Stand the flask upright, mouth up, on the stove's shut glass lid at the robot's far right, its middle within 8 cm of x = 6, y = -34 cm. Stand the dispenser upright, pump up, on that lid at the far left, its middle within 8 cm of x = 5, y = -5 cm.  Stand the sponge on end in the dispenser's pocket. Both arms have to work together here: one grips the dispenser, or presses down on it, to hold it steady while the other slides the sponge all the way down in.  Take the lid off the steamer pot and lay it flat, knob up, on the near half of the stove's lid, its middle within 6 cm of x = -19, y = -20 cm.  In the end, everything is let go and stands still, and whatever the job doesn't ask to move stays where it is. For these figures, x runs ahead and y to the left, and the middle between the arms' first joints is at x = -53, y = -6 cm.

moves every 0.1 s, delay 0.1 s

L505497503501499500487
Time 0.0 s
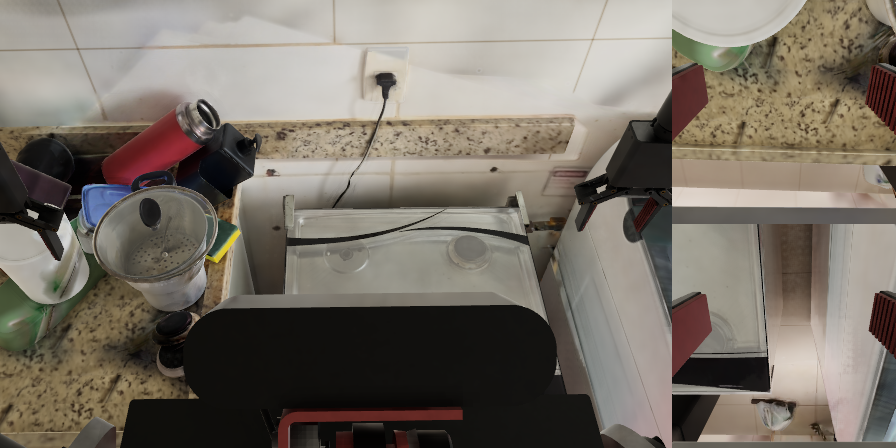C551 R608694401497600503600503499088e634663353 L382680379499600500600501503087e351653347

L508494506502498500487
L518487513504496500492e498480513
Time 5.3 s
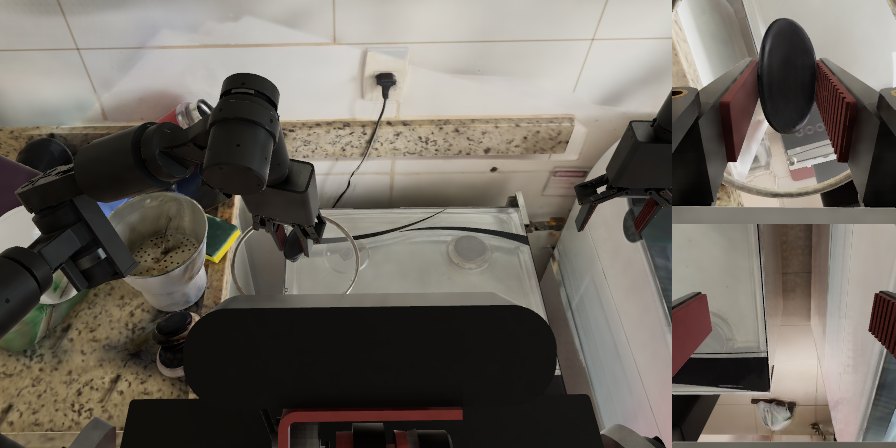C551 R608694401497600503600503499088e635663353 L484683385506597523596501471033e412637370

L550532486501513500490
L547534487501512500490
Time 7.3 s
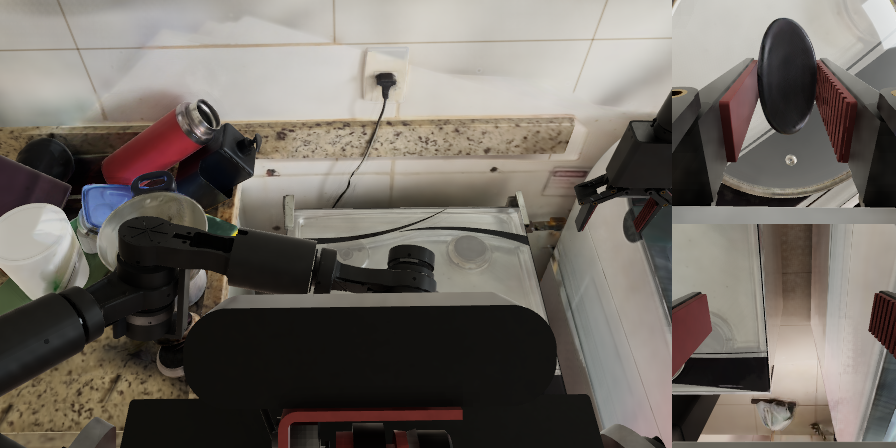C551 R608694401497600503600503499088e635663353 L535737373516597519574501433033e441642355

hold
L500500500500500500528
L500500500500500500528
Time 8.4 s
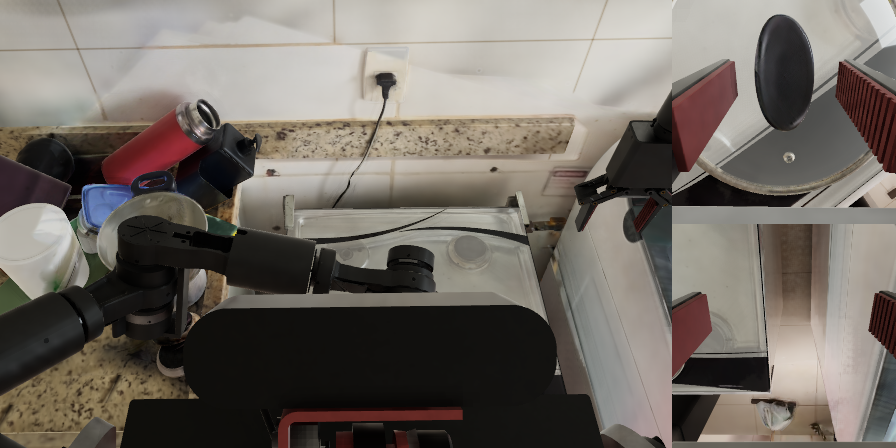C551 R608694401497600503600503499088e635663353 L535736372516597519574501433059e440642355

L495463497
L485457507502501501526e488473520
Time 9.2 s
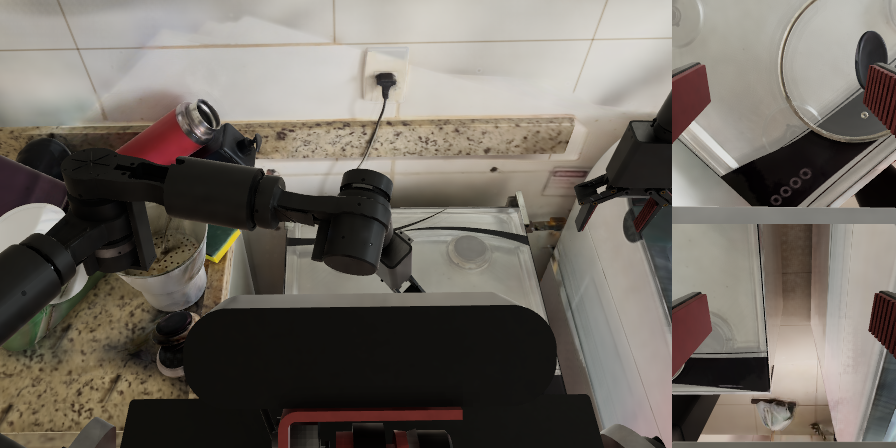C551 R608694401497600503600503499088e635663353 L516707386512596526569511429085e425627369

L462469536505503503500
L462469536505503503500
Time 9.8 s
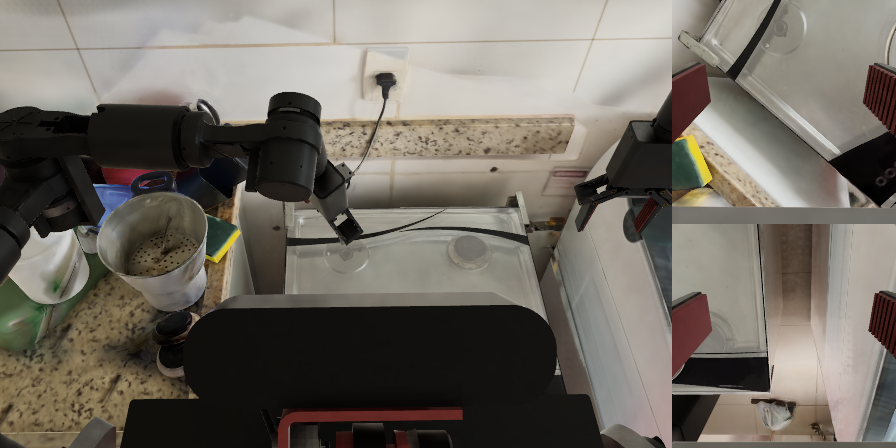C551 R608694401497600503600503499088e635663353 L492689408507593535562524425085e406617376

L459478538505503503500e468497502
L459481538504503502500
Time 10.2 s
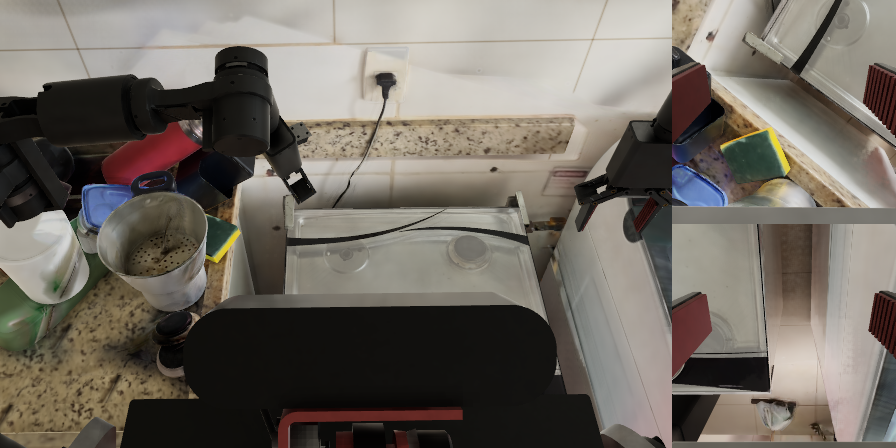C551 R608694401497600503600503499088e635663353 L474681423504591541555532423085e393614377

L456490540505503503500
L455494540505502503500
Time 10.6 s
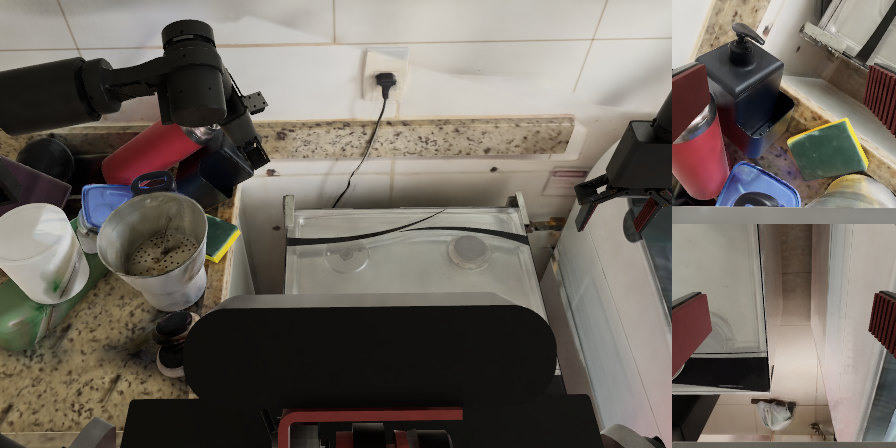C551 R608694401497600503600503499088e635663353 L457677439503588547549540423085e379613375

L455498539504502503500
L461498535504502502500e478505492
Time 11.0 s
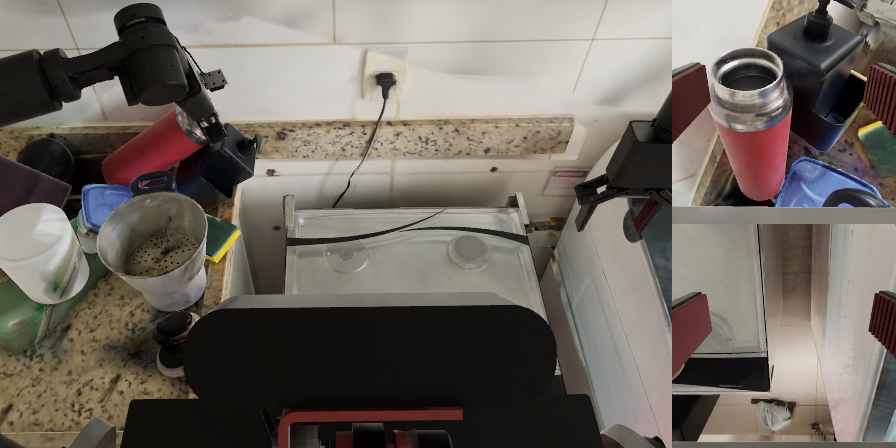C551 R608694401497600503600503499088e635663353 L440676455501585552544547423085e369613372

L484500513
L492500506
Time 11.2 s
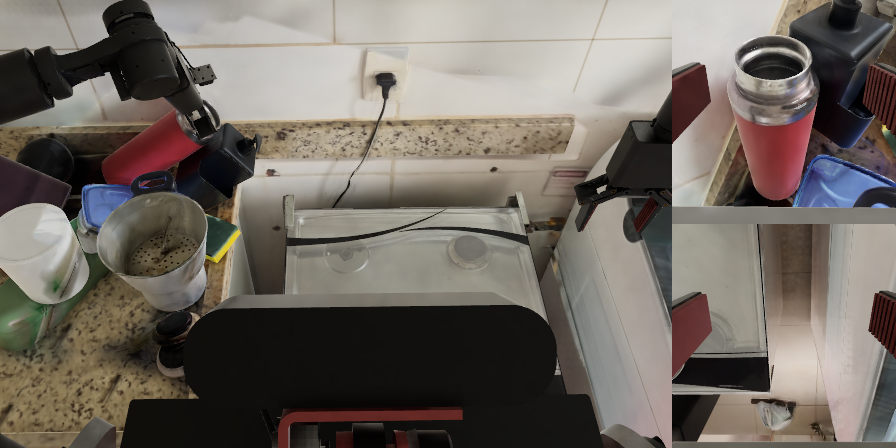C551 R608694401497600503600503499088e635663353 L436676459500585553543548423085e367614371

L498500502
hold
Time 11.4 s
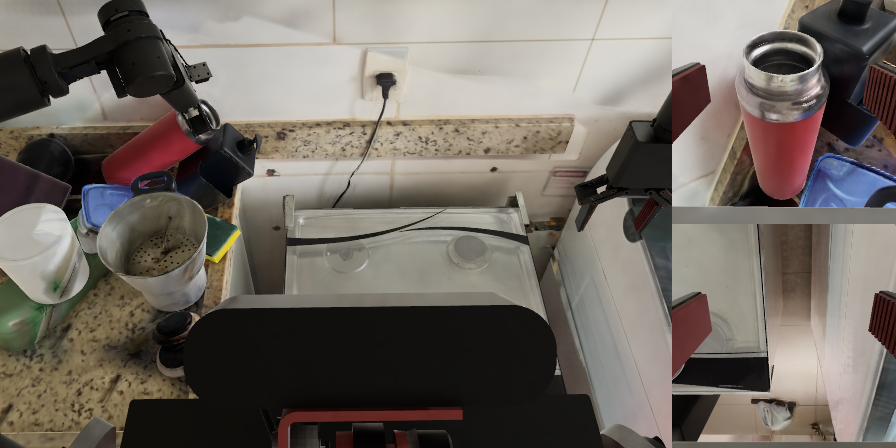C551 R608694401497600503600503499088e635663353 L434676460500584554543548424085e366614371

hold
L500504503
L500508506
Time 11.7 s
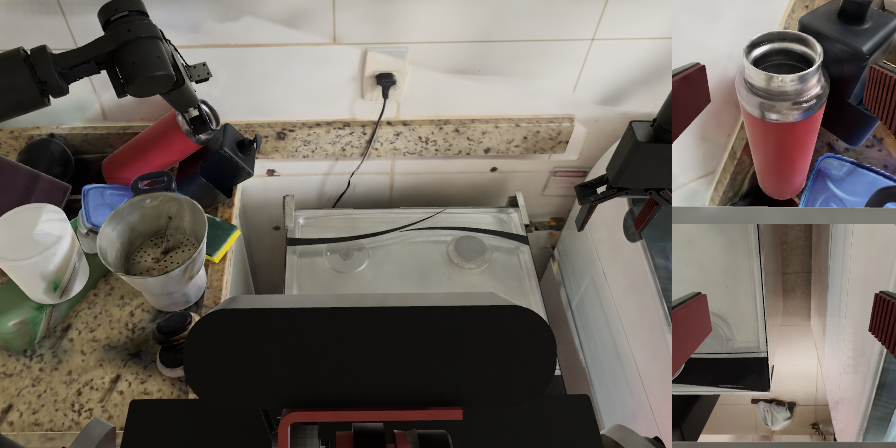C551 R608694401497600503600503499088e635663353 L434676460500584554543548424085e366614371

L499516510501501500500
L499521514
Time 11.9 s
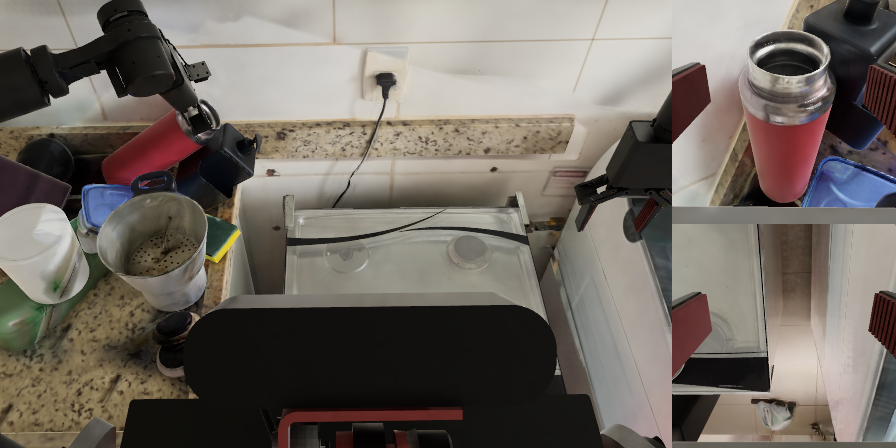C551 R608694401497600503600503499088e635663353 L434677462501584554543549424085e366614371

L499522513
L500519512
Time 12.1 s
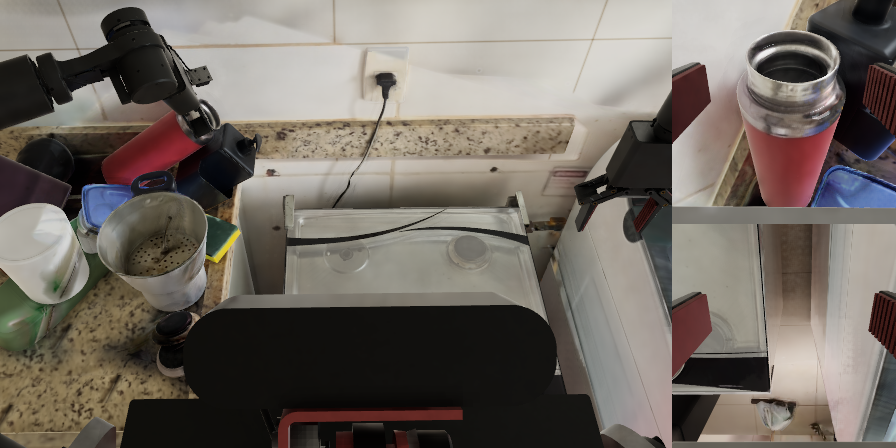C551 R608694401497600503600503499088e635663353 L433682465501584555543549424085e366616371

L500517510
L501516509
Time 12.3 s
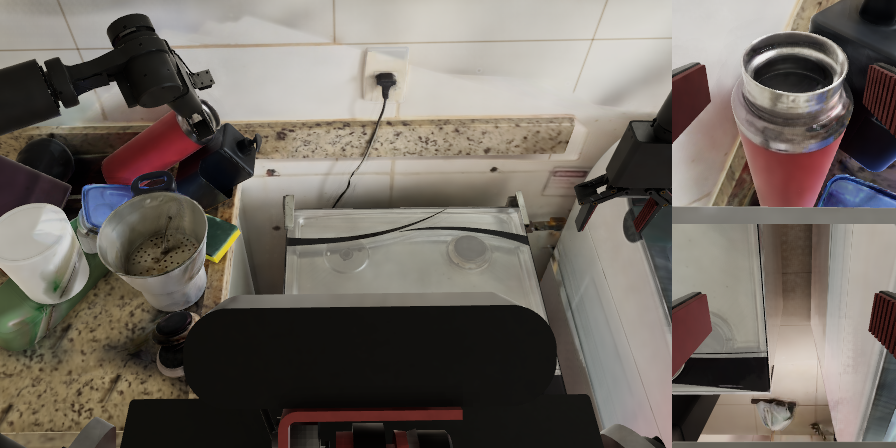C551 R608694401497600503600503499088e635663353 L433685468501584555543549424085e368617371

L500514508
L500512507
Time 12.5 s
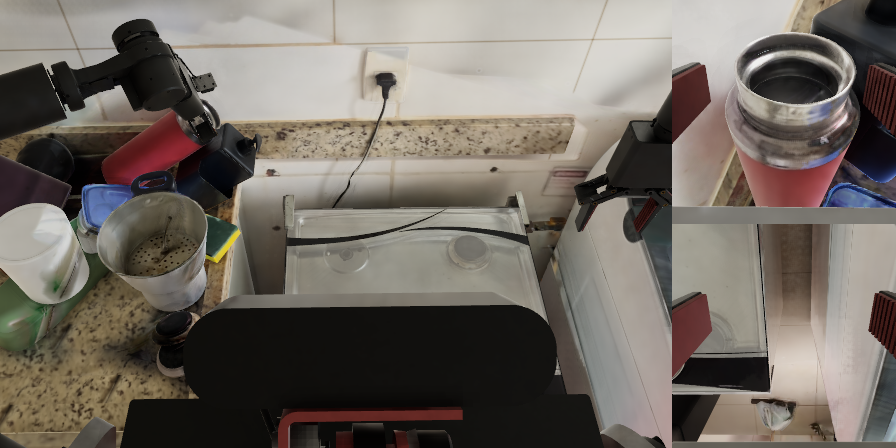C551 R608694401497600503600503499088e635663353 L433688469501584555543549424085e369619371

L500507503500501500460
L500502500500501500460
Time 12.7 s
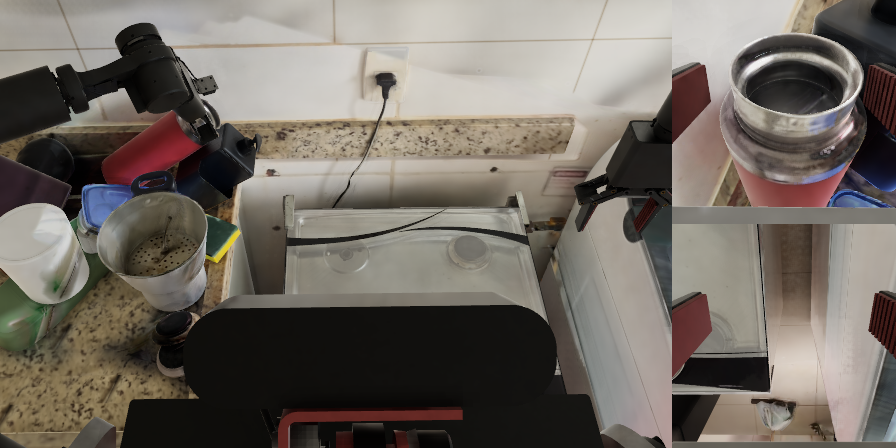C551 R608694401497600503600503499088e635663353 L433691471501584555543549424081e369619371

L500500500500500500460
L500500500500500500460
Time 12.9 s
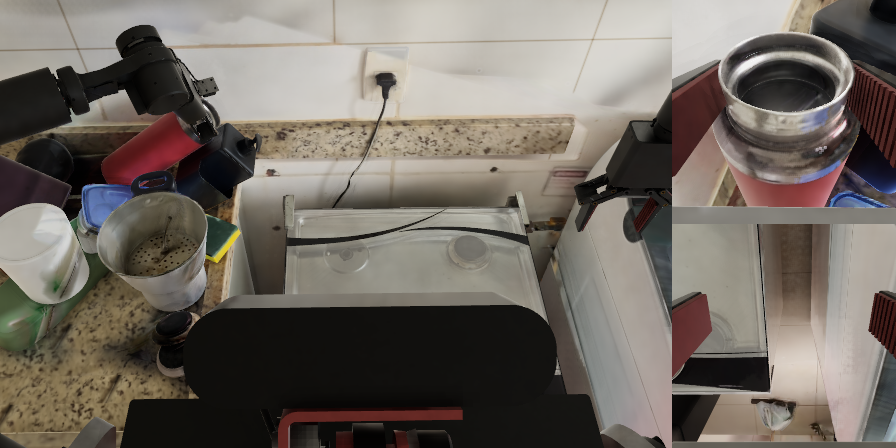C551 R608694401497600503600503499088e635663353 L433691471501584555542549424066e369620371

L500500500500500500460
L500500500500500500460
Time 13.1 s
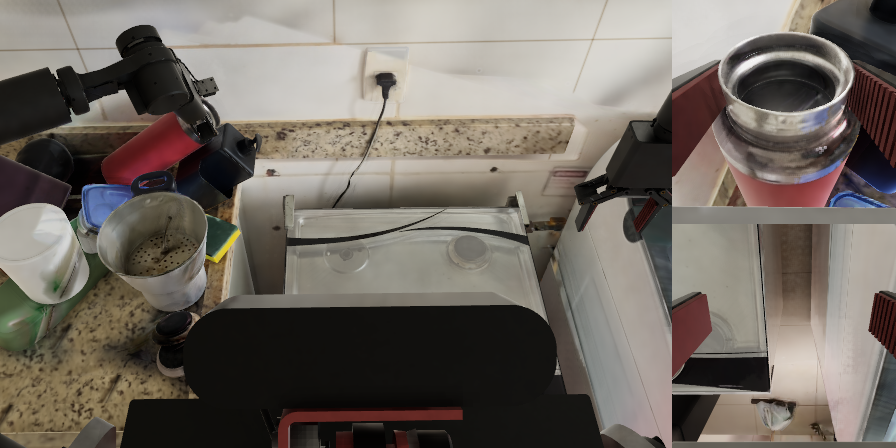C551 R608694401497600503600503499088e635663353 L433691471501584555542549424066e369620371

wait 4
L497494501501499498490
L495488501502498496490
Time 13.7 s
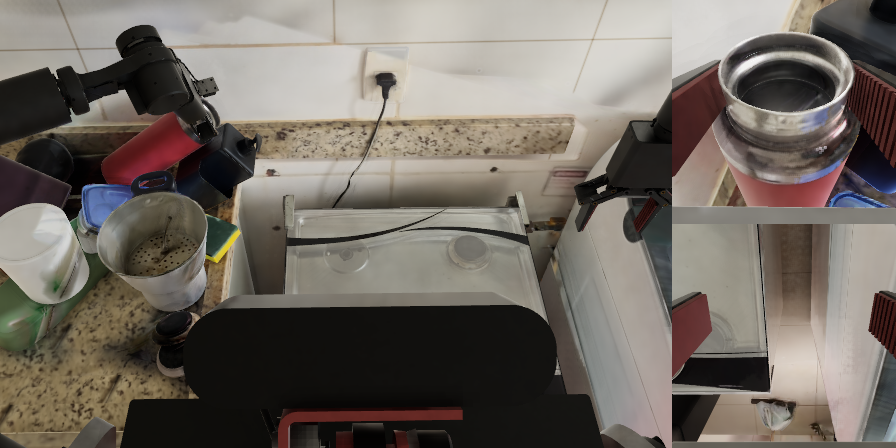C551 R608694401497600503600503499088e635663353 L433691471501584555542549424066e369620371

L490476501503497491490
L485465502504496487490
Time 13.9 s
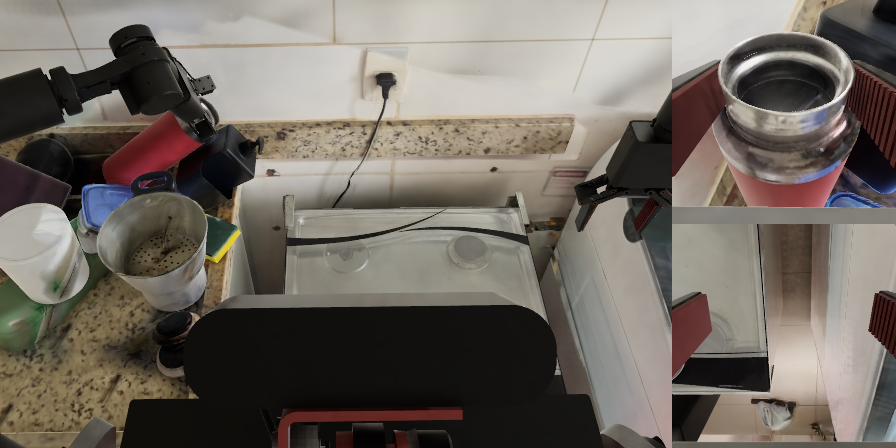C551 R608694401497600503600503499088e635663353 L433689470504583556546548425066e366619370

L481459503505494486490
L481457502505494485490
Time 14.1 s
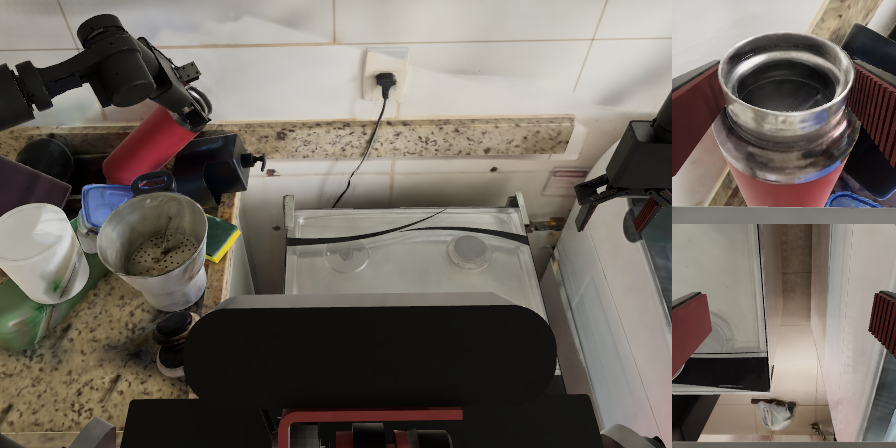C551 R608694401497600503600503499088e635663353 L430681471510580558554545429066e359618367

L481453500506494483490
L480450499506493482490
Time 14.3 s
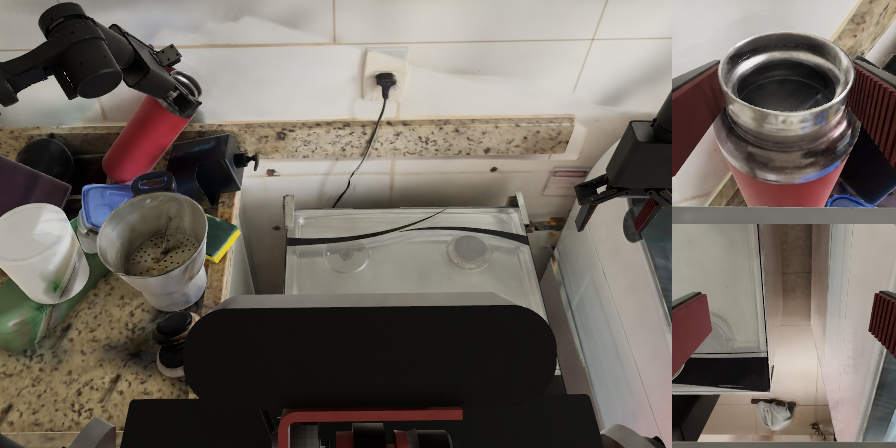C551 R608694401497600503600503499088e635663353 L426672471517577562563540433066e351617363

L480448496507493481490
L480445494507492479490e464499468
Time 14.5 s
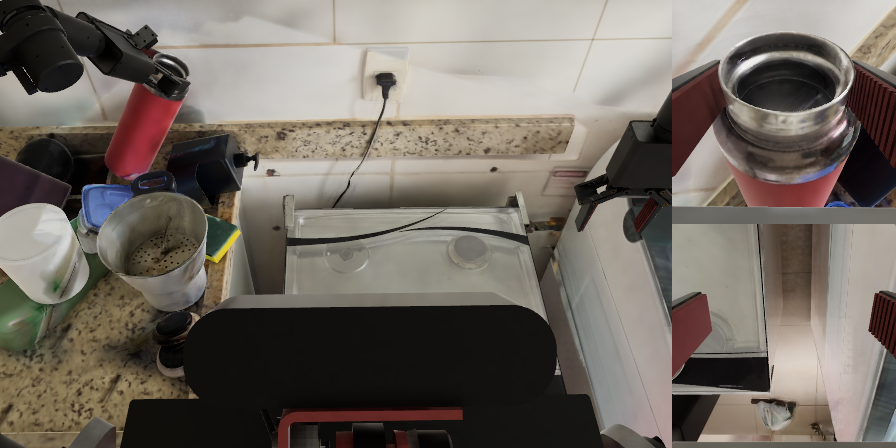C551 R608694401497600503600503499088e635663353 L423661470524571567572533439066e343615357

L485444492507492479490e469500469
L491443491508492478490
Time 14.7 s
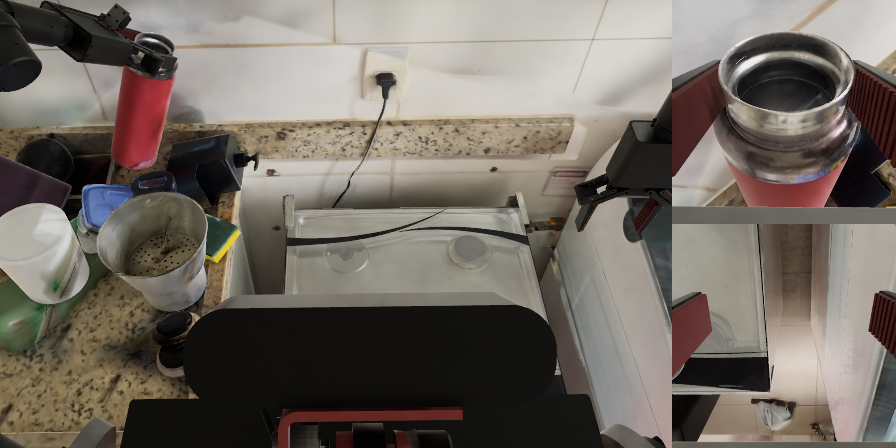C551 R608694401497600503600503499088e635663353 L420649469531563572580524445066e336615350

L516454490507494482490
L537466489505495487490
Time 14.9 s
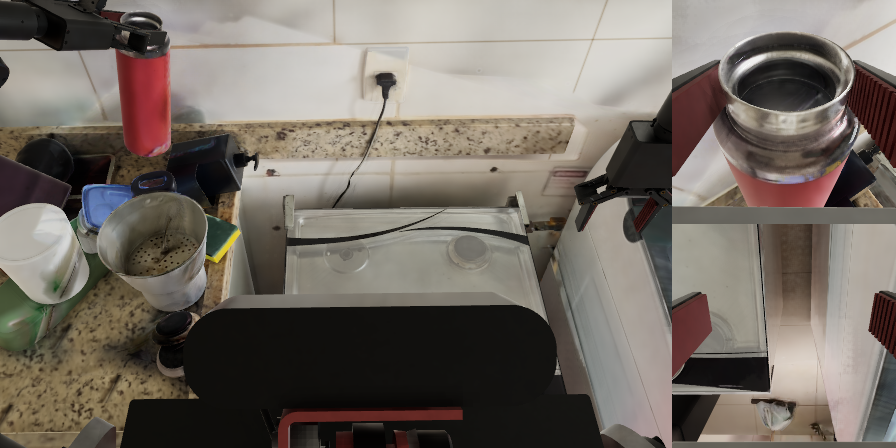C551 R608694401497600503600503499088e635663353 L419637468535553577587513452066e332615346

L553477490504497490490
L560486491504499494490
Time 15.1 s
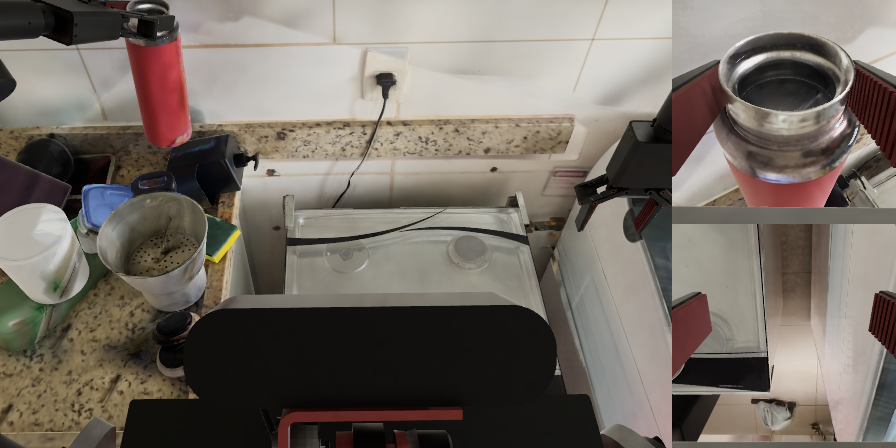C551 R608694401497600503600503499088e635663353 L427631466536548580590506457066e334616348

L562493490503500496490e540523532
L564496488502502496490e543523530
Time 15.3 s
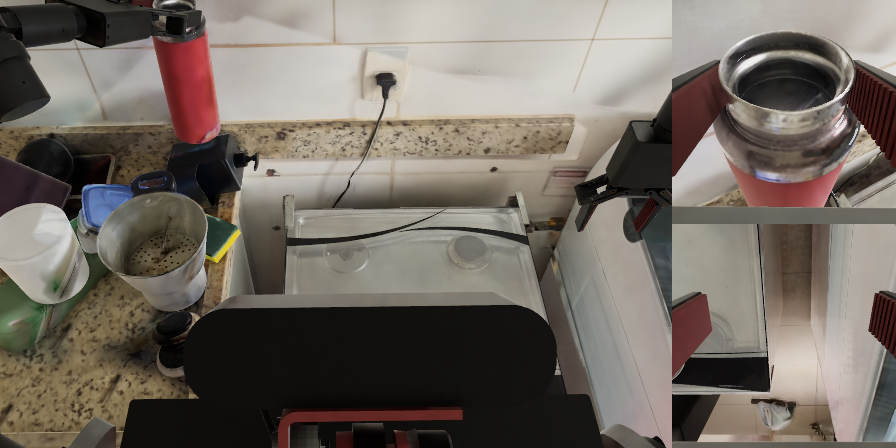C551 R608694401497600503600503499088e635663353 L439629464536544582591504458066e340620354

L564503486501503496490
L562507486501503498490
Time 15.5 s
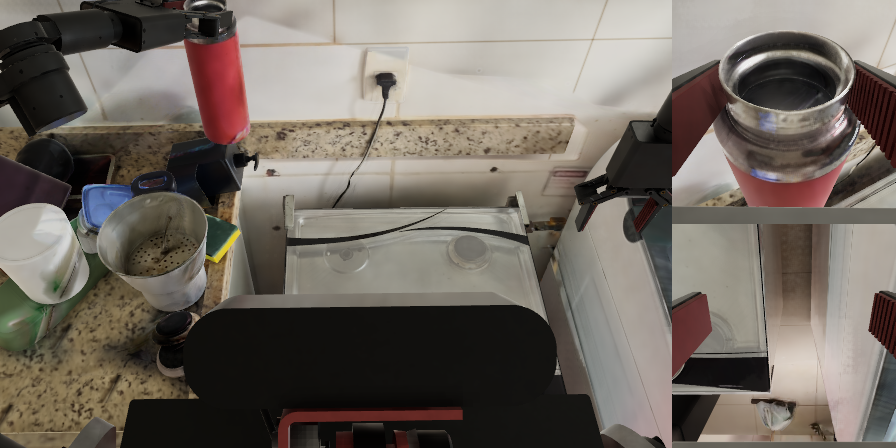C551 R608694401497600503600503499088e635663353 L451629462538542582590502457066e349625360

L560512485501504499490
L559516484501505499490
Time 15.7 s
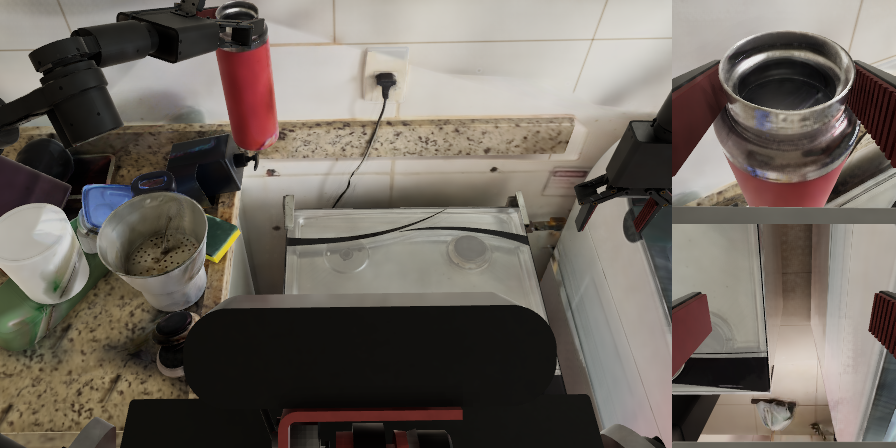C551 R608694401497600503600503499088e635663353 L464631459540541582590501456066e357628364

L557519484501506500490
L557520483501506500490e538520508
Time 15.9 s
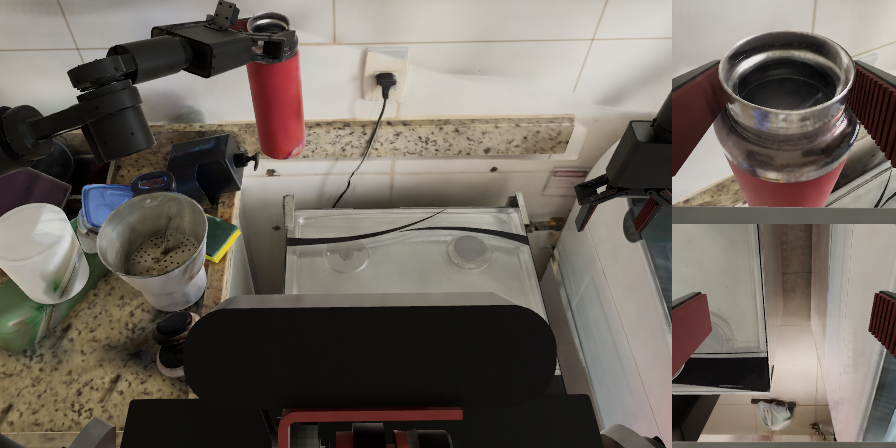C551 R608694401497600503600503499088e635663353 L476635456543540580588501452066e364631366

L556520483501505500490e540520506
L558521482500506500490
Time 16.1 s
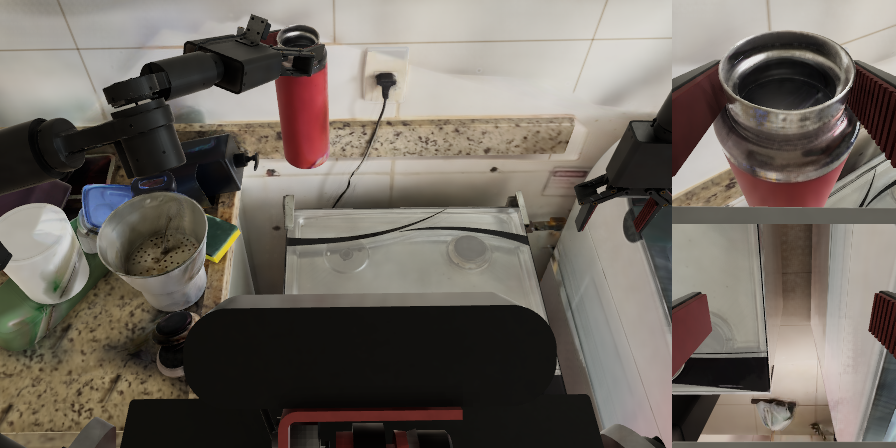C551 R608694401497600503600503499088e635663353 L487639453546540579586502449066e372634368

L557521484500506500490
L556520484501505500490
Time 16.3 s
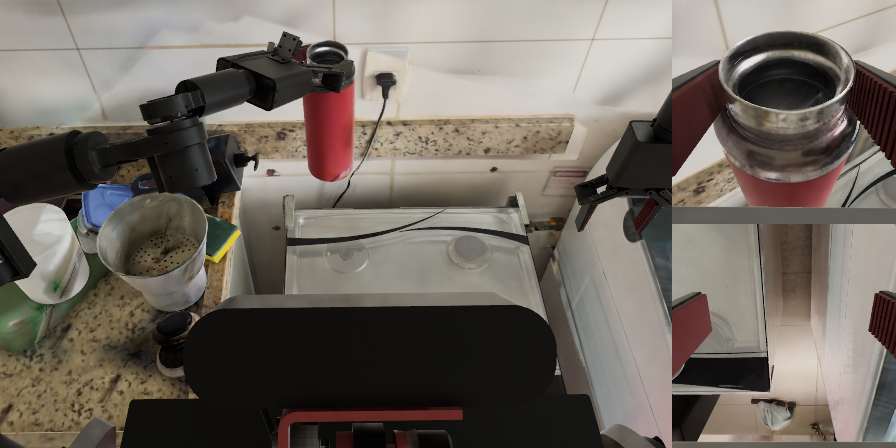C551 R608694401497600503600503499088e635663353 L498644450549540577584502446066e379637369

L556520483501505500490
L556520483500506500490
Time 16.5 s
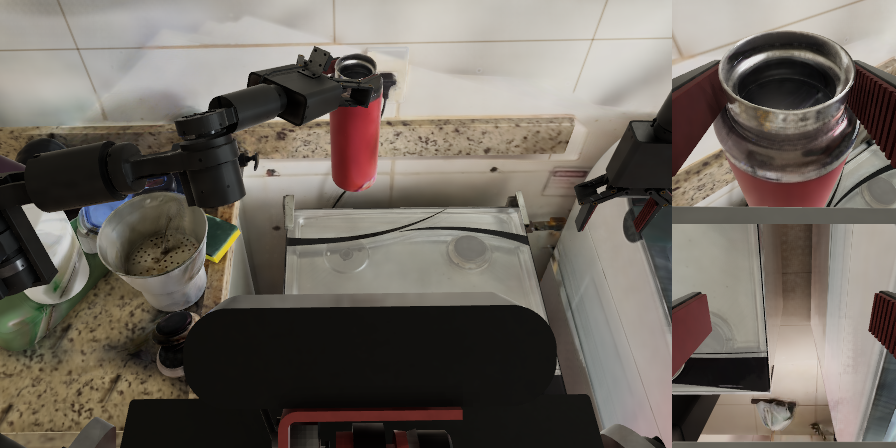C551 R608694401497600503600503499088e635663353 L510649447552540576582502443066e387640369

L556520483500506500490
L556519483501505500490e540511494
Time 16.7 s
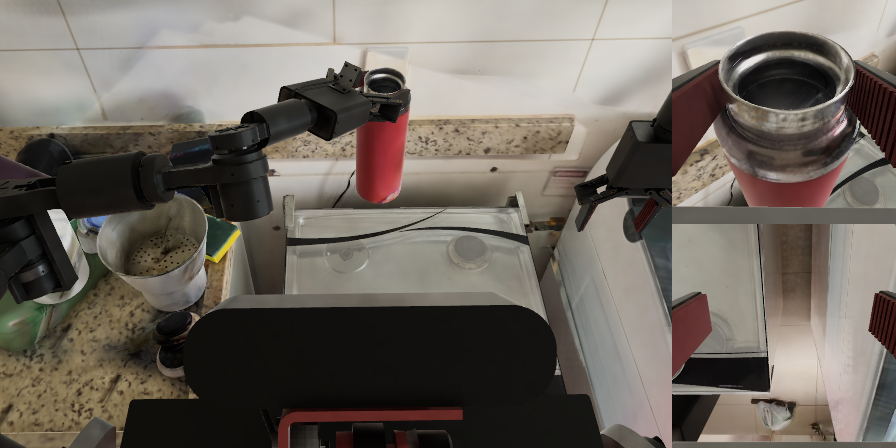C551 R608694401497600503600503499088e635663353 L521653444555540574580502440066e395641369

L557520483501506500490e541511492
L557520482500506500490
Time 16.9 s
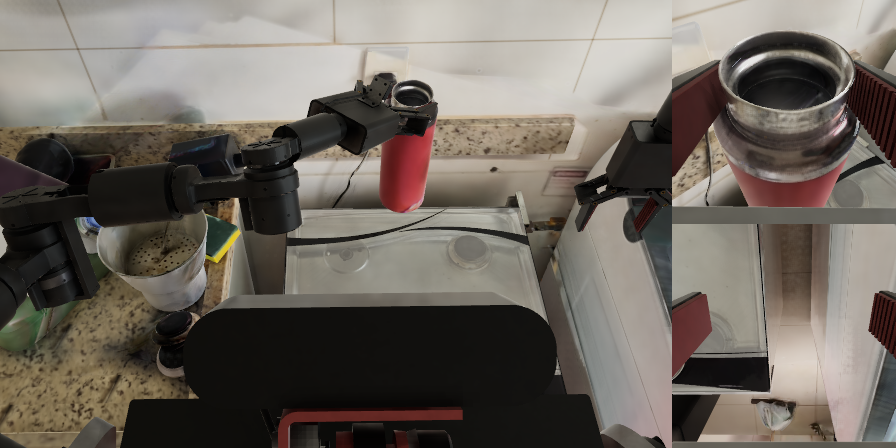C551 R608694401497600503600503499088e635663353 L532657441557539572577502437066e403643368

L555520483500505500490
L554520484501505500490
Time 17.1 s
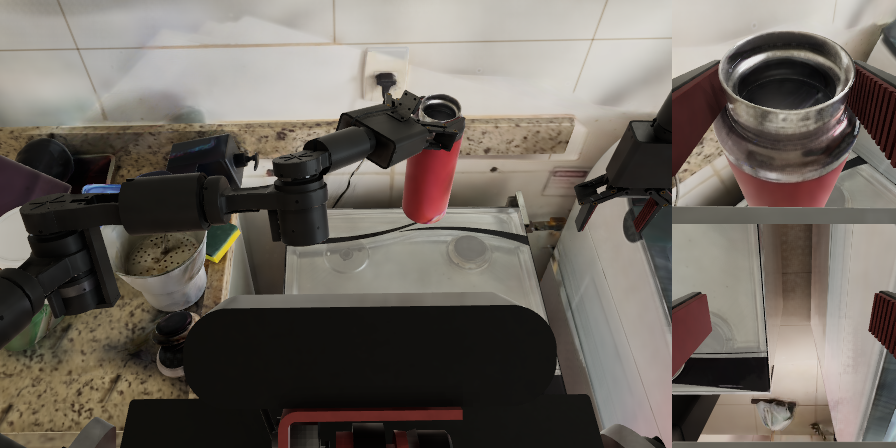C551 R608694401497600503600503499088e635663353 L544662438560539570575502434066e411645366

L549523485501505500490
L544525486501505500490
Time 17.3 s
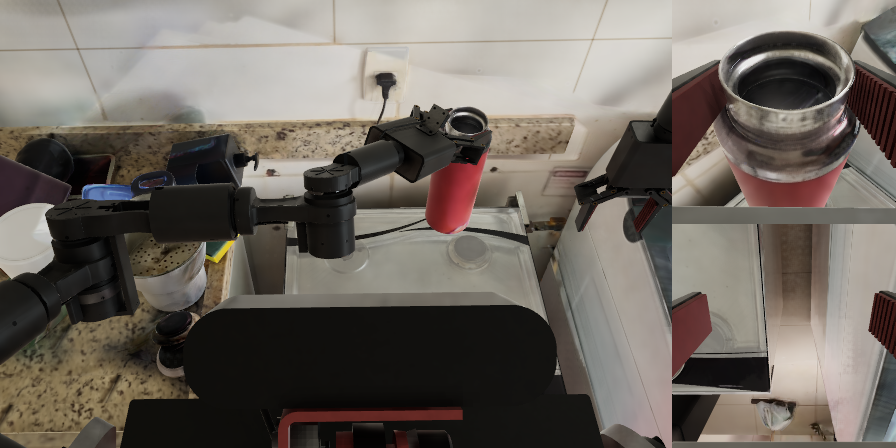C551 R608694401497600503600503499088e635663353 L555666435563539568573503431066e418645364

L532529490501504500490
L522533492500504501490
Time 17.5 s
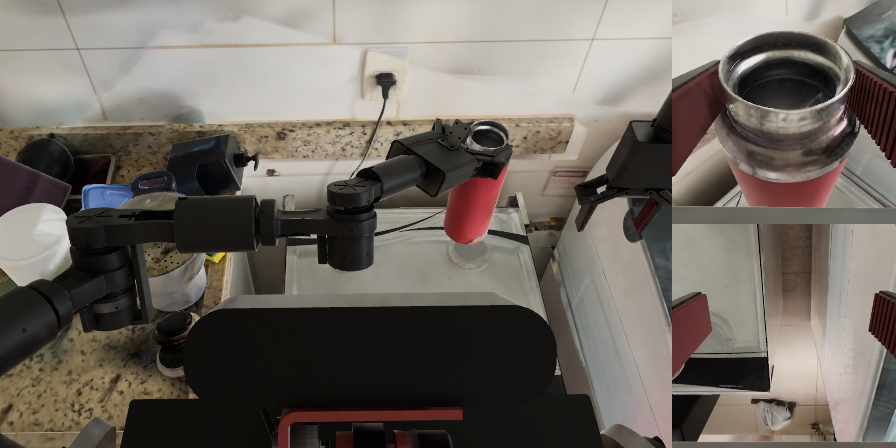C551 R608694401497600503600503499088e635663353 L563672432565538566570503429066e424646361

L513529495
L508523498500502500490
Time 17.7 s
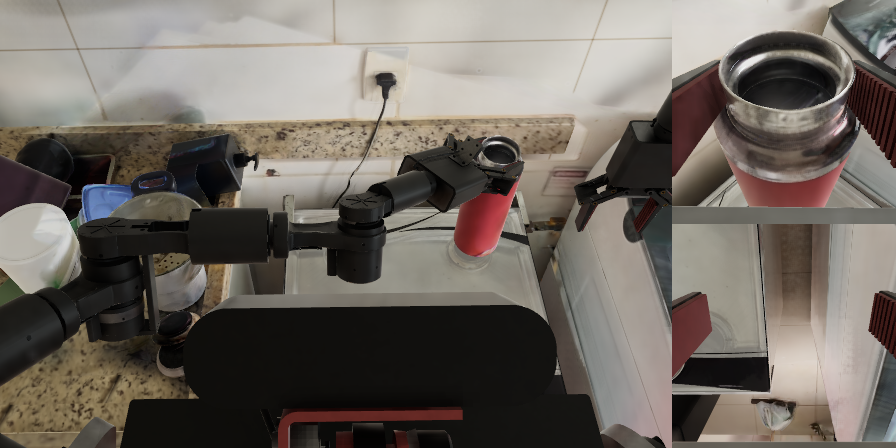C551 R608694401497600503600503499088e635663353 L567678430567539564568503427066e427648359

L505517498e501500499
L501513499e500497502
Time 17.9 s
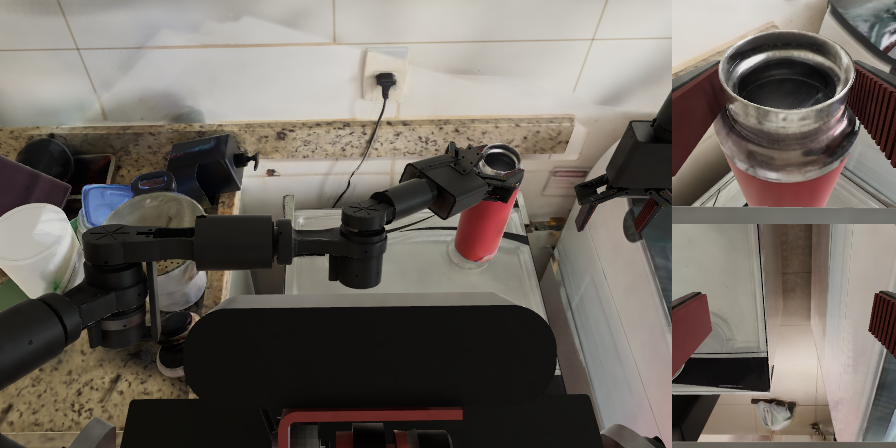C551 R608694401497600503600503499088e635663353 L568683430567539563568503426066e427649358

L500510500
L500509500
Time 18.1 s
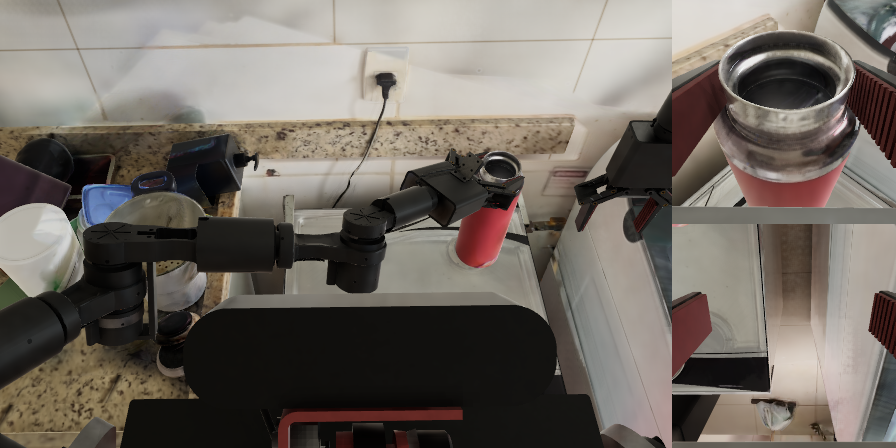C551 R608694401497600503600503499088e635663353 L569685429568539562567503426066e427649358

L500505500
hold
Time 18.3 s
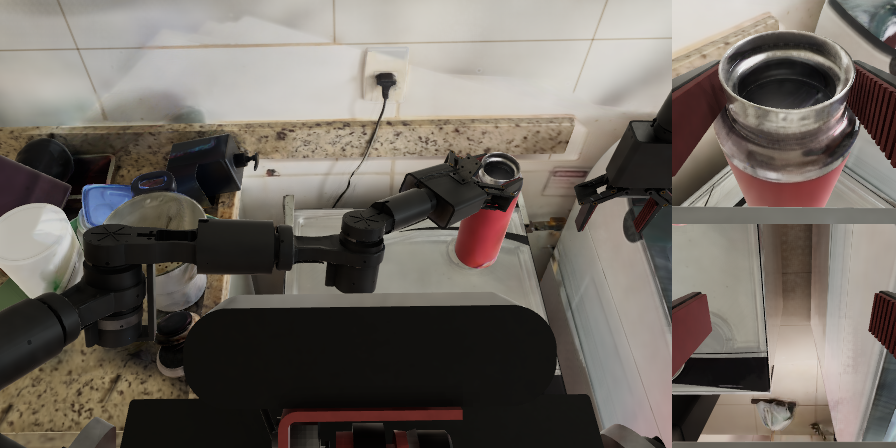C551 R608694401497600503600503499088e635663353 L569686430568538563567502426066e427649358

hold
hold
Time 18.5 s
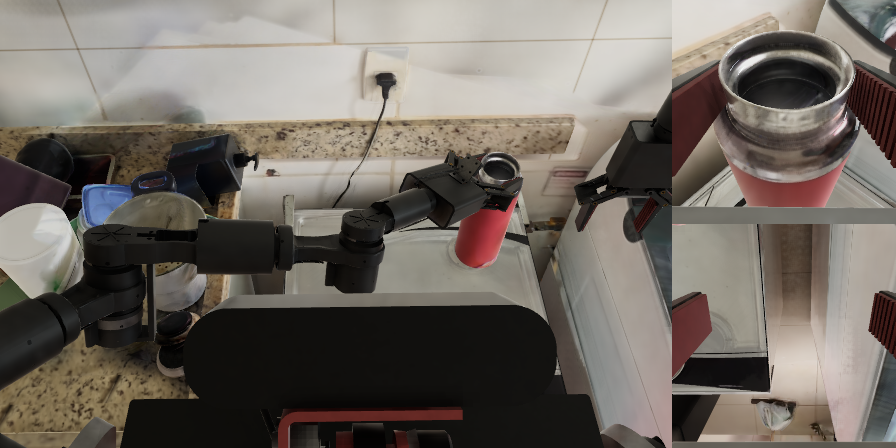C551 R608694401497600503600503499088e635663353 L569686430568538563567502426066e427649358

L500500500501500500520
L500500500501500500520
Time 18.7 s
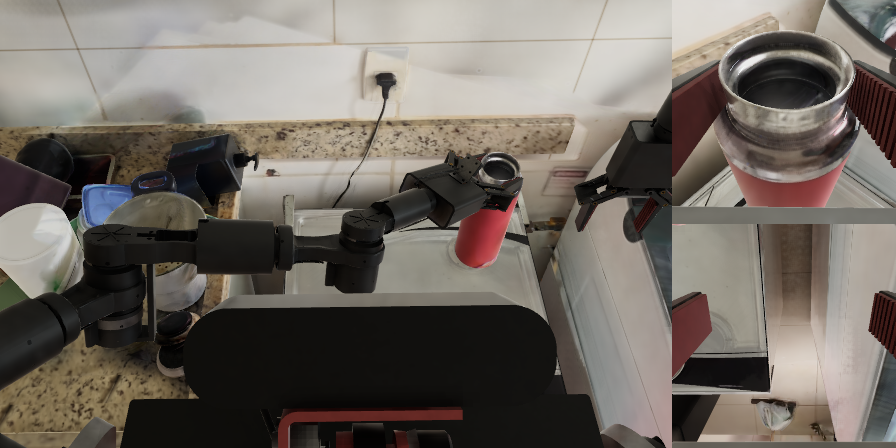C551 R608694401497600503600503499088e635663353 L569686430568538563567503426066e427650358

L500500500500500500519
L500500500500500500508
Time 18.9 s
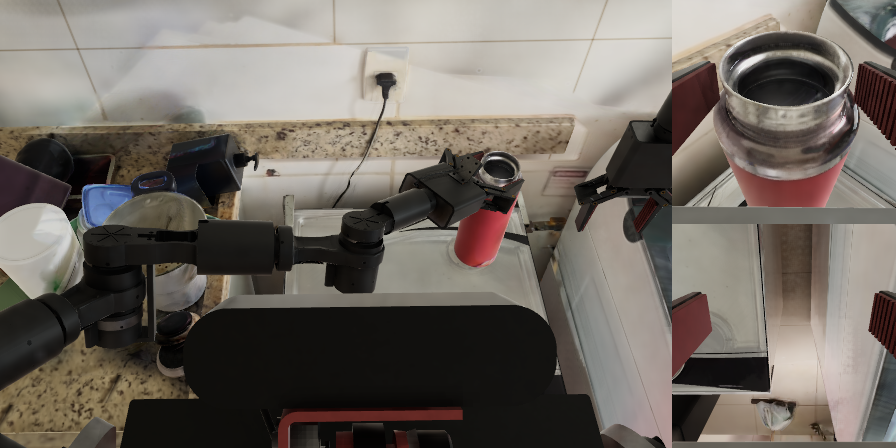C551 R608694401497600503600503499088e635663353 L569686430568538563567503426081e427650358

hold
hold
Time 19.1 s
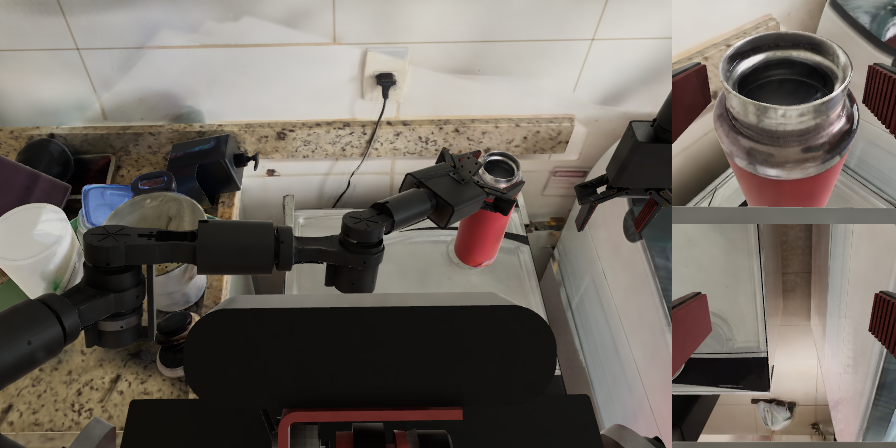C551 R608694401497600503600503499088e634663353 L569686430568538563567504426085e427650358

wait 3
R493501500500501502483 L495497496
R486502500501501505483 L490493493
R472503501501502509487 L479486487
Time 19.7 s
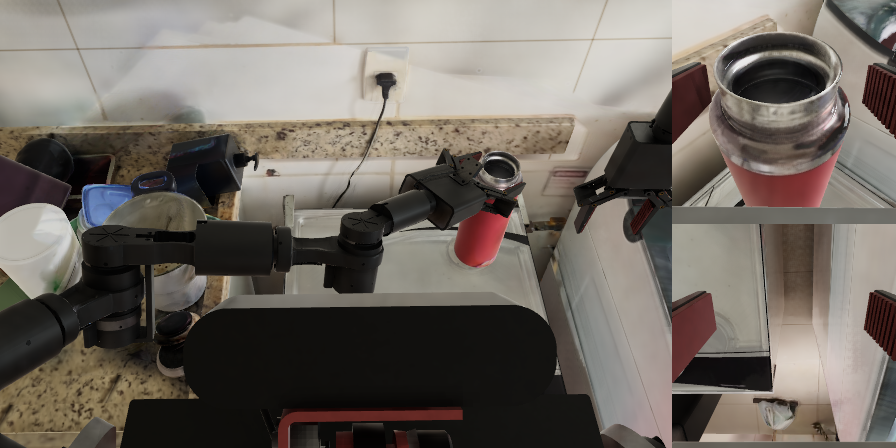C551 R606694401496600503600504498076e633664353 L569685428569537562566503425085e426650358

R460504501501503513500e490511493 L470480482500500501500
R448507501502503517500e486516488 L455484489499501506485e461488519
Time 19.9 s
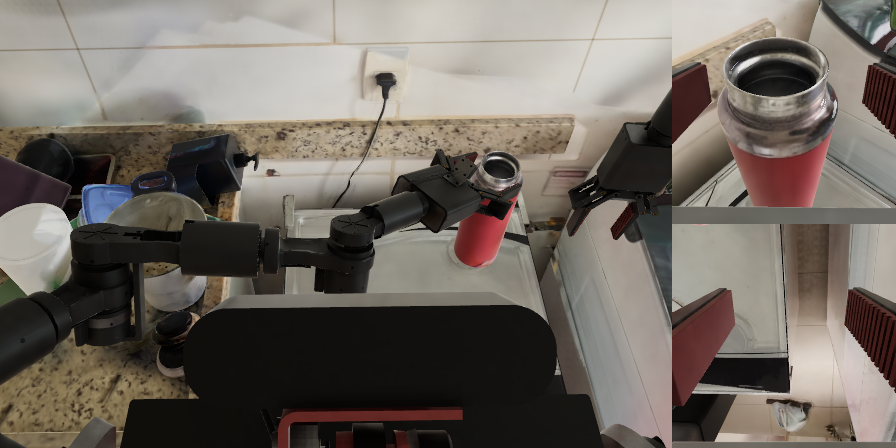C551 R600695401488599504599512496067e631666352 L564682424569537562566504425085e421650360

R442508501503503519500 L443490497498502511485
R439508500502504520500 L439495507498502515489
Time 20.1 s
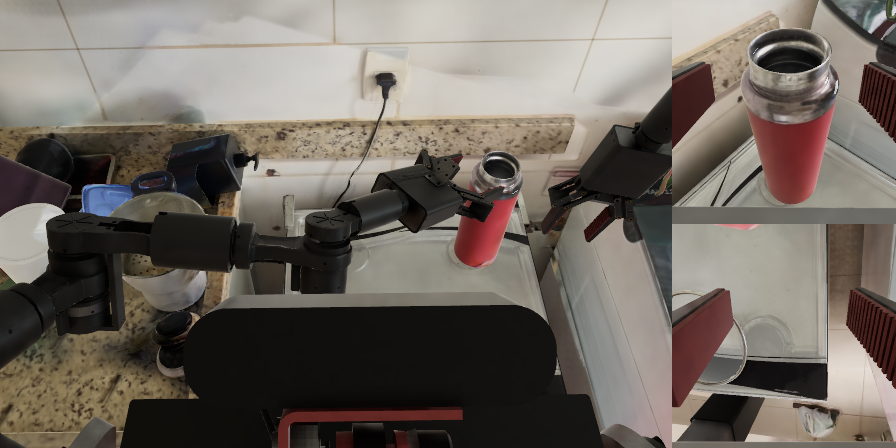C551 R589696402476597507597525494068e627670349 L554680422567542561565507424075e413648364

R439508500502504520500 L437500516498502517500
R439508500502504519500 L439499516498503517500
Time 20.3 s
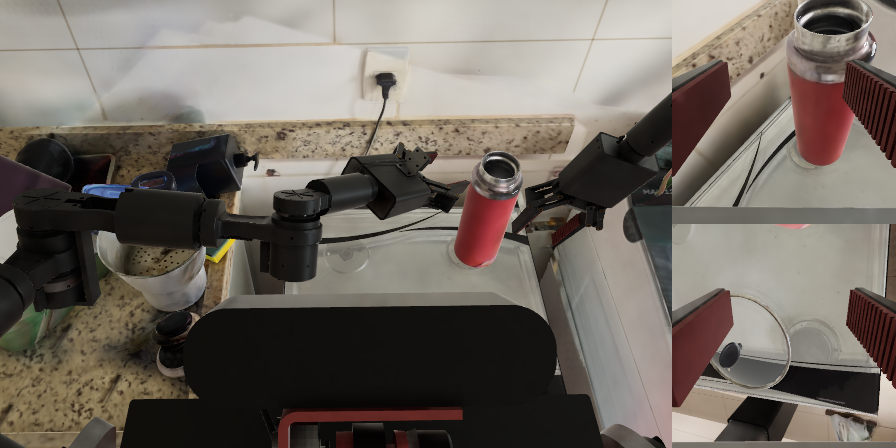C551 R576698402462592509592539491068e621675344 L541680424562551559562514423067e404641369

R438507500502504519500e472522469 L438501517498502517500
R438507501502503518500e472519468 L439501518498502517500e471474508
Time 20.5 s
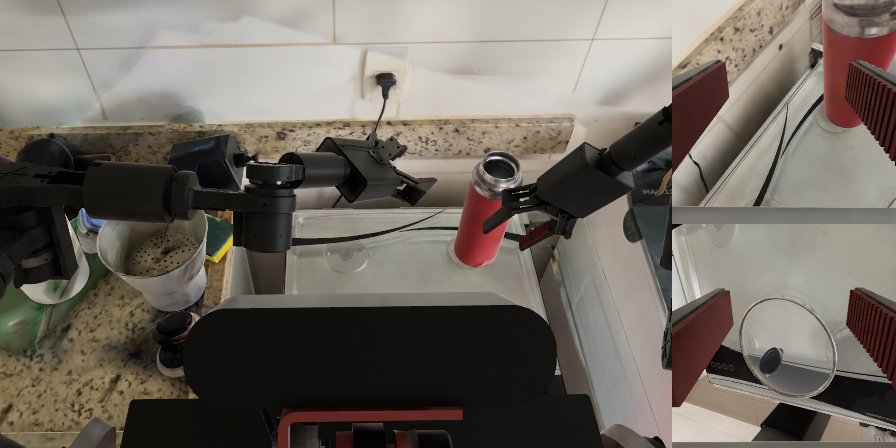C551 R563699403450586513585551489068e614680338 L528680427557560557557521421068e397634372

R440508503502503517500 L438501518498502517500e474476505
R440508504501503515500 L440504517497502517500
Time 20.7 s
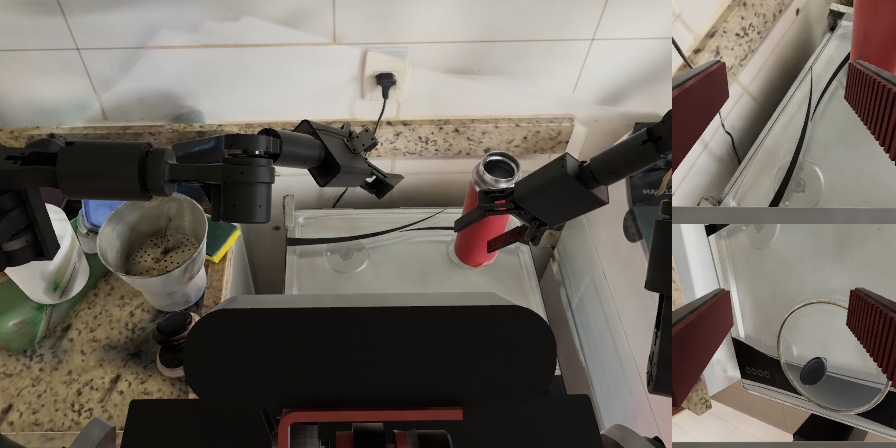C551 R551701404440578516577562488068e608684332 L515681430549568555552528419068e391628374

R439508505501502513500 L439505520498502518500
R439508507501502511500 L441507522498502518500
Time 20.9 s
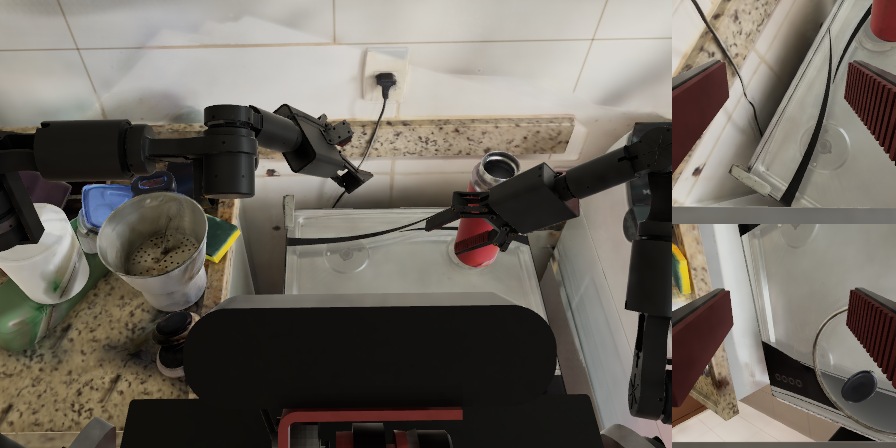C551 R538702405432571518570570488068e601686326 L503682433541575552545533417068e387623374

R440508509501502510500 L442510523498502518500
R441507510501501508500e488500491 L444513524498502518500
